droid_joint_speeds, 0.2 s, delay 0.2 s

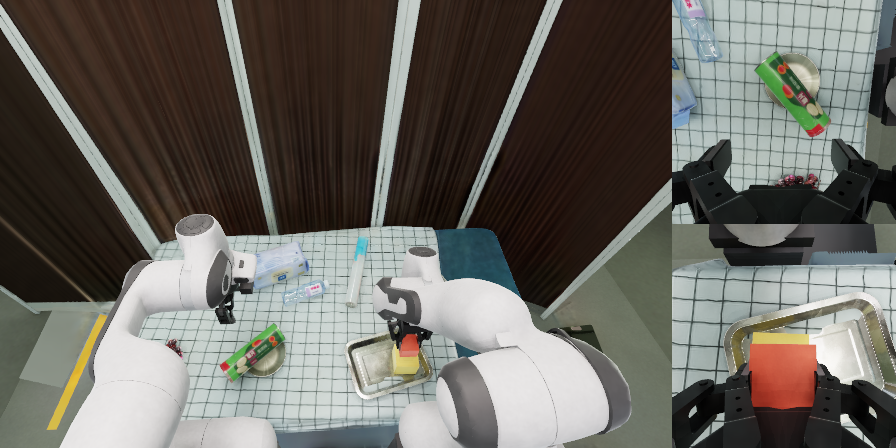R joints -7 -16 11 -162 7 126 135, 267 -223 134, -35 3 -94, 3 100 2, 43. L joints 0 -41 1 -154 1 113 46, 329 256 315, 1 1 -100, -100 0 -1, 85. Camera -114 8 1139, 65 -3 -76, -6 -100 0

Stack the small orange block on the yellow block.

[0.01, 0.00, 0.00, 0.00, -0.01, 0.00, 0.00, 0.50, 0.00, 0.00, 0.00, 0.00, 0.00, 0.00, 0.00, 0.00]
